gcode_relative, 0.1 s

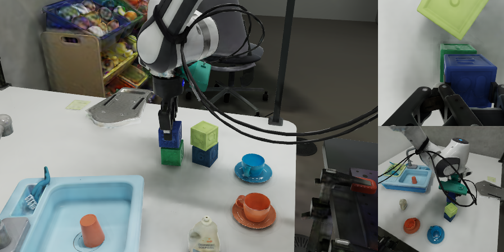R 588 -263 94, -1 1 -100, -12 99 1, 46. Camera 340 492 569, 22 -84 -50, -97 -25 0

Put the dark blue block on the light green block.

G91 G1 X-2.1 Y-0.6 Z15.1 A-0.2 B0.1 C-1.9 S4.8
